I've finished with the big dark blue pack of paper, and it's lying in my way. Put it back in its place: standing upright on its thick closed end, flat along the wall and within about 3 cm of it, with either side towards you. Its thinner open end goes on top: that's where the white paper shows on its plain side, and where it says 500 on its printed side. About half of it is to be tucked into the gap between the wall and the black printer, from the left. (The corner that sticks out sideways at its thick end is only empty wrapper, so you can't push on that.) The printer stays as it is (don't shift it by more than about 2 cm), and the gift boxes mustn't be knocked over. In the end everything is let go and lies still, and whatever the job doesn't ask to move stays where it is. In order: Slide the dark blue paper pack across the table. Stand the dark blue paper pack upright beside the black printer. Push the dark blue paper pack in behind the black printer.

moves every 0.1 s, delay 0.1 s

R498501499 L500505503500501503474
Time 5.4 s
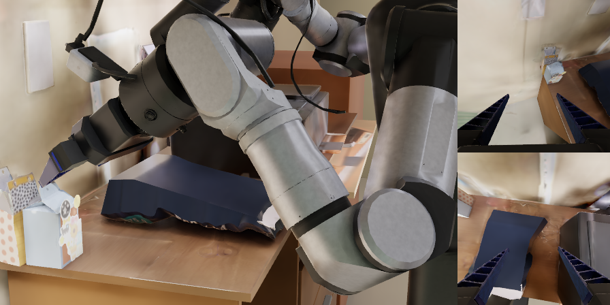C514 R486559585444582507511499599104e565528617 L448558457429556543550498586103e536562404

R496502498 L500509507499501506474
R495503498e501487502 L502513509499501507484
R495503498500501500500e502483504 L502513511500502508500
R497502500 L502511508500502505500
R496503498 L503509508499502505500
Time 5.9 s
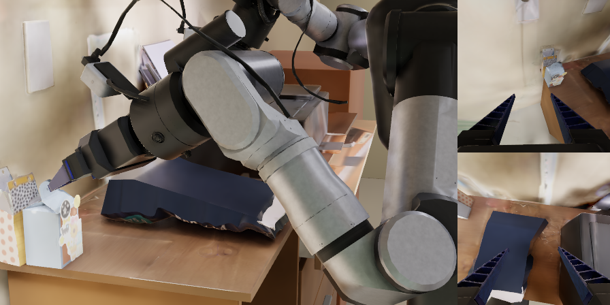C514 R484561585444582508512499599104e565524618 L447562460424548544552504585078e543569407

R494503498500501500500 L503508510499503507500
R493504497e497489500 L506511512499504507500
R495503497e499486501 L505510510499503507500
R495503499500501500500 L507508510499503507500
R495503498 L508507512498504507500
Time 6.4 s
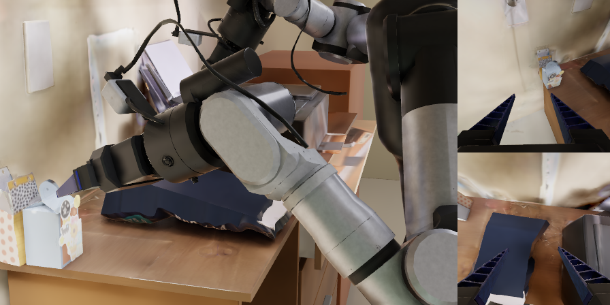C514 R482562584444582509513498599104e563521617 L449566465420538547555514582078e553574410

R494503497499501500500 L509506512498505507500
R494503497 L508506511499505506500
R494503498500501500500e496492498 L509505511499504505500
R495503498e496491499 L510504512499505506500
R495502499500501499500 L510503512499505506500
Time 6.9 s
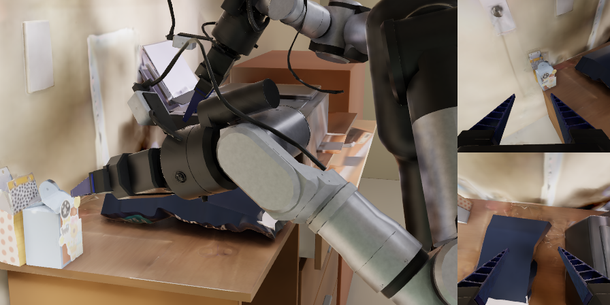C514 R479564582444582509514499599104e561521616 L453568470420530552559523577078e561576412

R495503498 L510504511499505505500
R496502499 L508502509499504504500
R497502499 L508502508499504504500
R496502498500501500500 L510500510499505505500
R495503498e496495498 L512501511499505504500
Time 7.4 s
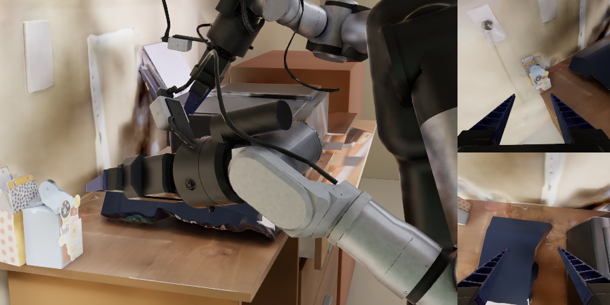C514 R477565582445583509516499599104e559521615 L457569475422524558563531572078e568575411

R496503498e497494499 L512501511499505505500
R496502499500501500500 L511501510499505505500
R496503499 L511502510499505504500
R495503498 L512501510499505504500
R495502498 L513501510499505504500
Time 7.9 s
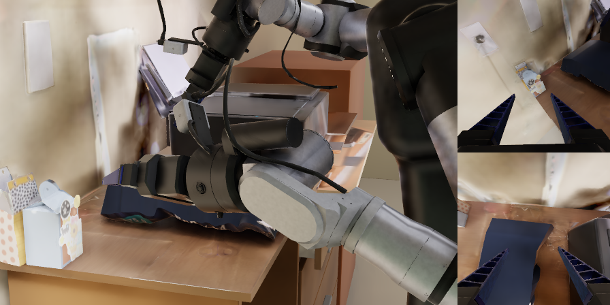C514 R475566581445583510517499599104e558520614 L462569480425518564565538565078e572573409

R495502498500501500500 L513501510499505504500
R496502498 L512500510499505504500
R497502498 L509500507499504502500
R497502499 L510500507499504502500
R497502499e497496499 L512499508499505504500
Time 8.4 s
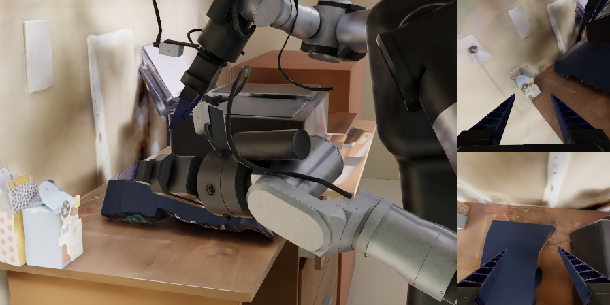C514 R473567580445583510518499598104e556520613 L467569484430515570568544559078e574569404

R496502499500501500500e497495498 L513500509499506504500e496478476
R496502499 L513501509499505504500e493474474
R496502498 L514502509498505504500
R496502498 L513502508499505503500
R496502498500501500500 L512500507499505503500
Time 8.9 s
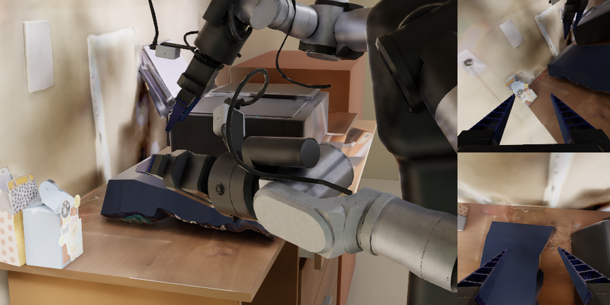C514 R471568579445583511519499598104e554520612 L473568488435511575569551552078e572559395

R496502498 L513501507499505503500
R496502498 L514501508499505503500e487476484
R496502500 L514501508499505503500e487477485
R497502499500501500500 L515500509499506504500
R497502498 L514500507499506503500
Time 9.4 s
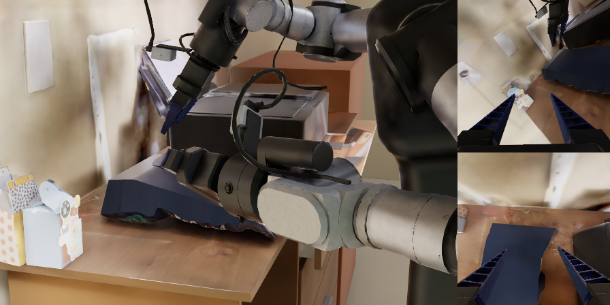C514 R469569579445583512520499598104e553520611 L480567492442507581569557544078e567549388

R496502498 L514501506499505503500
R496503499 L514501506499505504500
R496502499 L515501507499505504500
R496502498500501500500 L514501506499505504500
R496502498 L514501506499505504500e490488495
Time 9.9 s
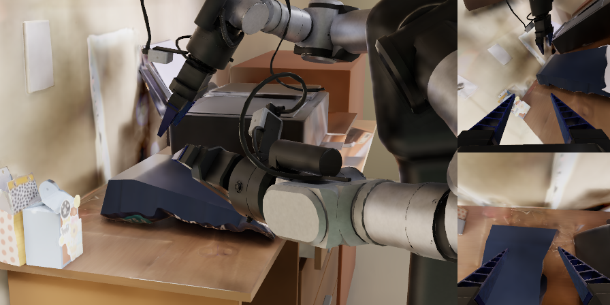C514 R468570578446583512521499598104e551521610 L487567495449505586569562537078e563543385

R496502498 L514501506499505503500
R496502499 L514501506499505503500
R496502498 L514500505499506504500
R496503498500501500500 L515500505499506504500
R496502498 L514501505499505504500e498497499
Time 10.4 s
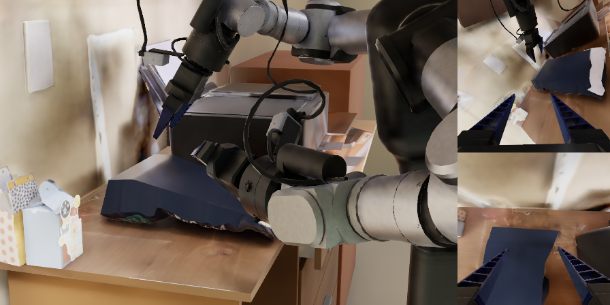C514 R466571577446583513522499598104e550522608 L494567498457503590567568530078e559538383

R496502498 L514501506499505505500e499500500
R496502499 L513501505500505504500
R496502498500501500500 L513502504499505504500
R496502498 L514502504499505504500
R496502498 L514502504500505505500
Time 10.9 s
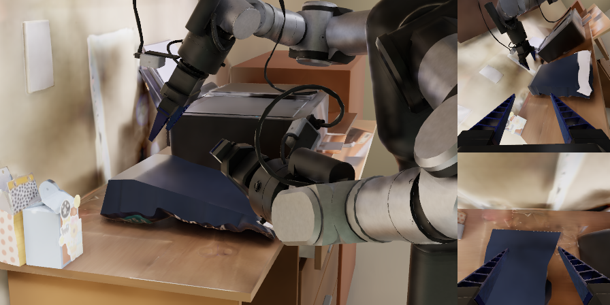C514 R464572576446583513523499597104e548522607 L501567500465502594564573523078e556536383

R496503499 L514502504499505505500
R495502498499501499500 L514502504499505505500
R496502498 L512501503500504504500
R497502499 L512503502500504504500
R496503498 L513504503499505505500
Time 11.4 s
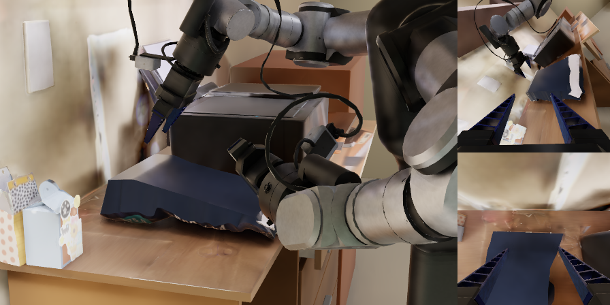C514 R462573576447584513524500597104e546523605 L508568502473500596559579517078e554535383

R495502498 L514504503499506505500
R495502498 L514503503499505505500
R495502498500501500500 L514504503499505505500e503505501
R497502498 L509502502500503503500e504505501
R497502499 L506504501500502504500
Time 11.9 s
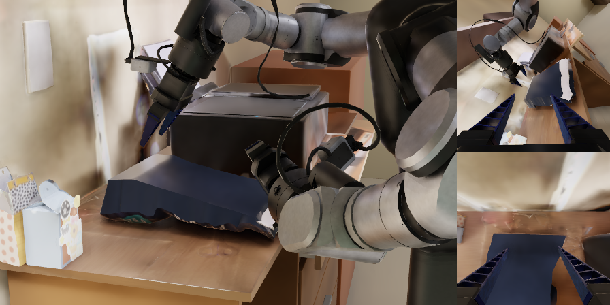C514 R460574575447584514525500597104e544523604 L515570504482499598553584510078e553535383

R496502499 L511506502500504505500
R495503498500501500500 L513507502500505506500
R495502497 L513506502500505507500
R496502498 L511506502500504505500
R495502498 L510507502500504505500
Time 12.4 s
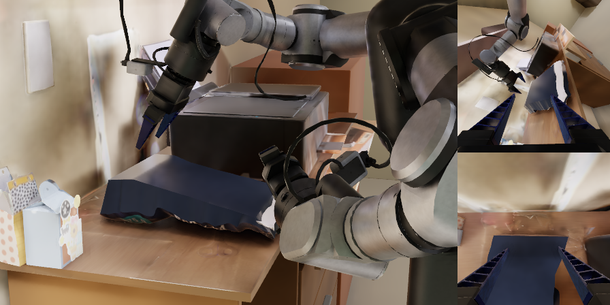C514 R458576574447584514526500597104e543524602 L520573505489498599544589507078e553537384

R495503498500501500500 L510509502500504507500
R494503497 L511510502500504507500e504512503
R494503498 L511510502500504507500e505512503
R496502498 L507508501500503505500
R496502498500501500500 L506509502500503505500
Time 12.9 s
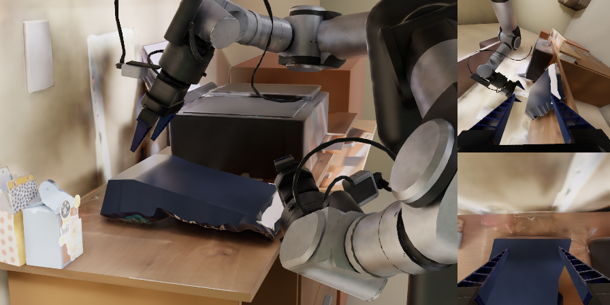C514 R456577573448584515527500596104e541525600 L526578506497497600533594503078e553542385

R495502498 L506511503500503507500
R495503498 L506513503500503508500
R495503498 L507513502500503507500e507515506
R496502498 L506512502500502506500e508514505
R496502498500501500500 L502512501501501506500
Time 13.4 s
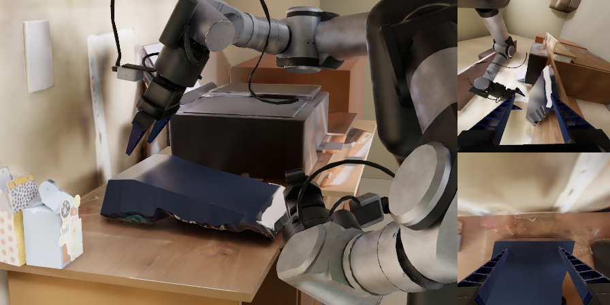C514 R454578572448584515528500596104e540525598 L529583507503497600521598502078e554548388

R495502498 L502514502501501506500
R496502498 L502515503500501506500
R496502499 L502514503500502506500
R496502498500501500500 L502513503500502506500e508515508
R496502498 L502512502500501506500e511515508
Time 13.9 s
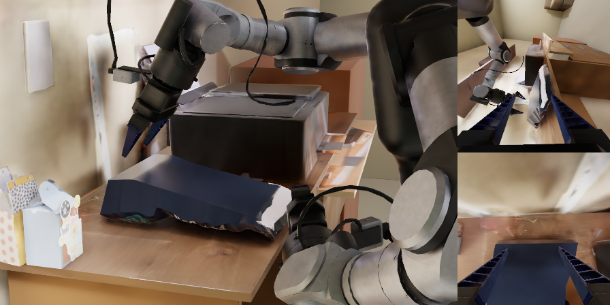C514 R452579571448584516529500596104e538525596 L531590508506497600509600502078e555554391

R497501499 L499510501501499505500
R497501499 L498510501501500504500
R497501499 L499510502500500503500
R498501499 L499509502500500503500
R498501499 L500507502500500503500e509510507
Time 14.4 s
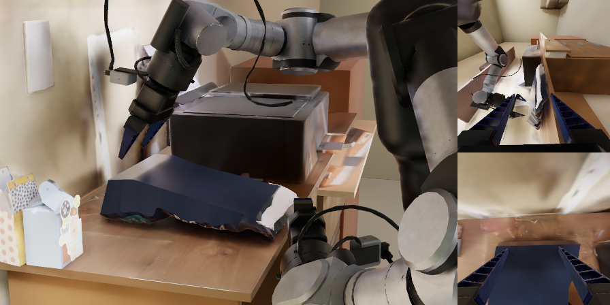C514 R451580571448584516530500595104e537526595 L530595509506497600502600503078e558559394

R498501498 L500506502e510510507
R498501499 L498505501500500502500
R498500499 L499506500
R498500499 L499505501500500502500
R498500499 L499504501501500502500e507507506
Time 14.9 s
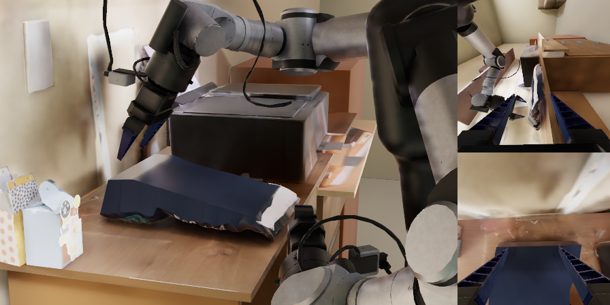C514 R450580571448584516530500595104e537526594 L530598510506497600499600503078e561562396

L500504501501500502500e508508507
R498501499500501500500 L498505500
R498501499 L499505500500500502500
L500505501
L499504502500500502500
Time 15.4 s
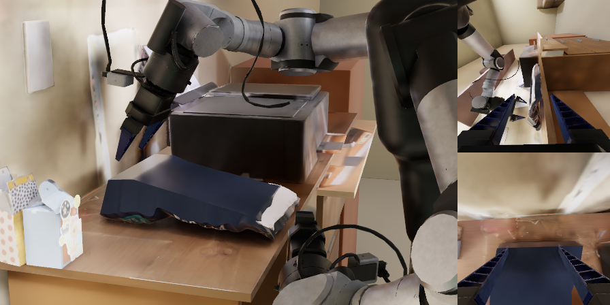C514 R449581570449584517530500595104e536526593 L529601510507497600495600504078e563565399

R499500500 L499504501e507506506
R498501499 L500504501500500502500e509507507
R498501499 L499504500
L500502500
hold
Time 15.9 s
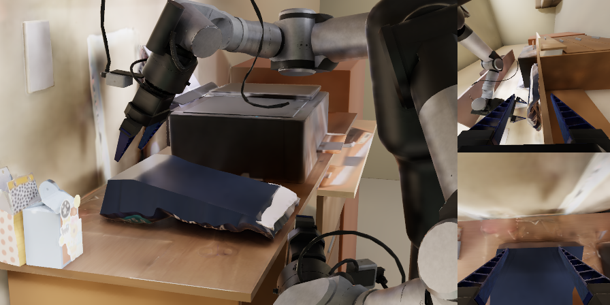C514 R449581570449584517531500595104e536526593 L529602511506497600493600504078e564567401

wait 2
R497505501
R494510501
R493513502
R493514503
R493513503
